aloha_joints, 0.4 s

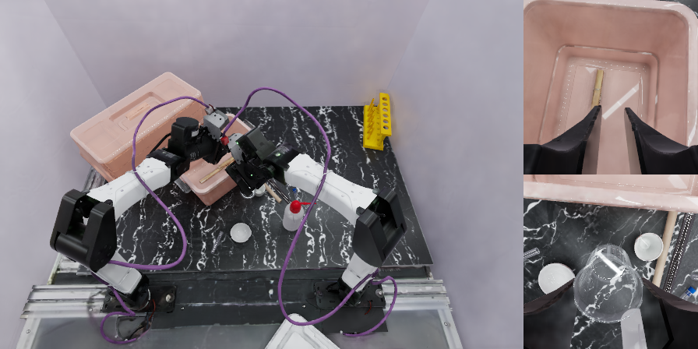R joints 45 96 84 -43 -1 -1, 293 -11 161, 39 42 -82, 72 -69 0, 55. L joints -25 94 67 -1 13 9, 419 73 171, 68 -57 -47, -65 -76 -3, 24. Camera -153 -28 897, 54 -3 -84, -2 -100 2
[-0.434, 1.634, 1.162, -0.023, 0.227, 0.152, 0.26, 0.780, 1.683, 1.473, -0.745, -0.026, -0.019, 0.60]

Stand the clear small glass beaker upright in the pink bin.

[-0.611, 1.350, 1.146, -0.291, -0.157, -0.100, 0.25, 0.689, 1.841, 1.982, -1.093, -0.074, -0.085, 0.48]
